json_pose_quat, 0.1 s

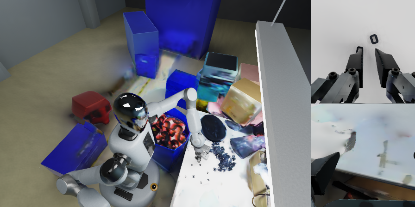R 300 -337 179, 80 21 -57, 24 -97 -1, 98. L 450 251 35, 25 -7 -97, -22 -98 1, 19. Camera 309 -410 1347, -26 64 -72, 93 38 0
{"right": {"position": [0.300, -0.337, 0.179], "rotation": [0.062, -0.879, -0.104, -0.461], "gripper": 0.098}, "left": {"position": [0.450, 0.251, 0.035], "rotation": [0.019, 0.985, -0.109, 0.129], "gripper": 0.019}}

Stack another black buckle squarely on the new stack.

{"left": {"position": [0.448, 0.265, 0.028], "rotation": [0.023, 0.976, -0.175, 0.126], "gripper": 0.020}}
